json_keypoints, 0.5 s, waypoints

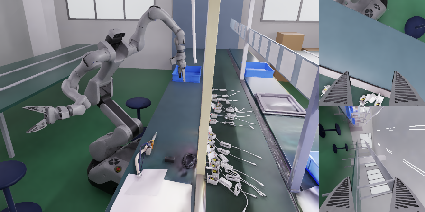R 46 -789 266, 0 -98 18, -13 18 98, 119. L 319 483 218, 8 8 -99, -70 71 0, 119. Base. Head 0 30. Camera 1237 -1377 822, -49 78 -39, 85 53 0
{"right": {"points": [46.1, -671.1, 244.8, 55.3, -801.5, 198.2, 36.6, -777.0, 333.9]}, "left": {"points": [310.0, 473.0, 337.2, 270.2, 532.0, 218.2, 368.3, 433.2, 217.8]}, "base": [0.0, 0.0, 0.000], "head": [0.000, 0.524]}

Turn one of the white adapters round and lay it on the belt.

{"right": {"points": [45.9, -671.0, 244.7, 55.1, -801.4, 198.0, 36.4, -776.9, 333.8]}, "left": {"points": [310.1, 473.2, 337.2, 270.5, 532.1, 218.1, 368.4, 433.4, 217.8]}, "base": [24.7, -1.7, -0.038]}
